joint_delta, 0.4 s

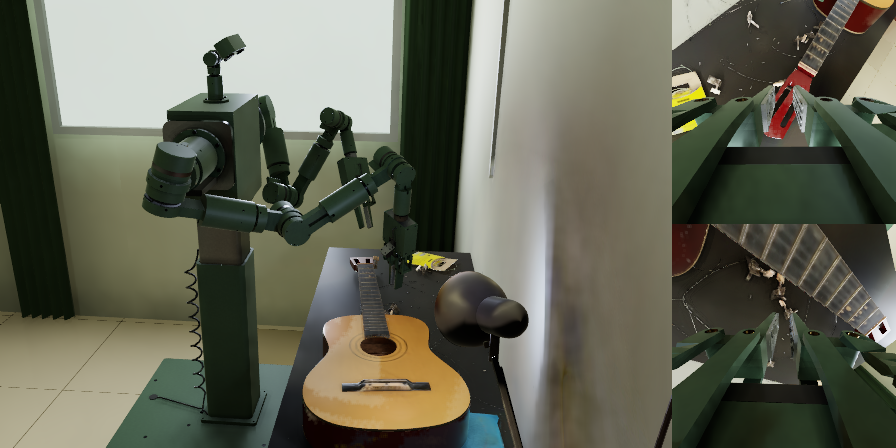R joints 161 -118 85 45 11 -112 -5, 512 -123 125, -4 27 -96, -61 75 24, 15. L joints -108 -124 110 -130 4 132 27, 409 174 184, 25 -50 -83, -78 -61 14, 23. Camera 522 -1773 891, -10 93 -34, 99 11 0

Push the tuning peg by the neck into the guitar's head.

R459491442484409502793499 L323474283646457582201502
